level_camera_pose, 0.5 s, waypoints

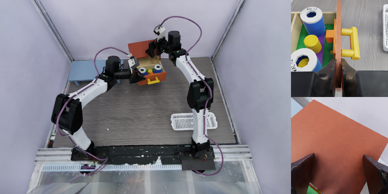R 29 664 747, -72 25 65, 67 0 74, 76. L -18 696 542, 95 22 23, 24 -2 -97, 8. Camera 929, -1 86 51, 100 1 0
R507666437428525565567500574076 L495674385595522523524498403008

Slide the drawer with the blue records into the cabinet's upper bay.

R507669436428528564567501575076 L495673386595520522523500403000
